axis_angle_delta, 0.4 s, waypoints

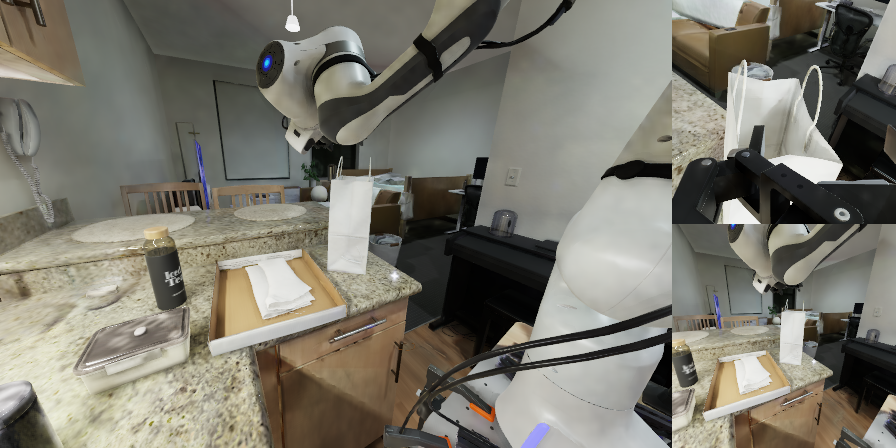R 554 -7 449, 46 -84 -29, -84 -52 17, 90. Camera 11 433 418, 77 -57 -29, -59 -80 2

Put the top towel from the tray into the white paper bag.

position: -0.3 0.0 0.2; rotation: 0.62 -0.75 0.25 0.1; gripper: 9.0
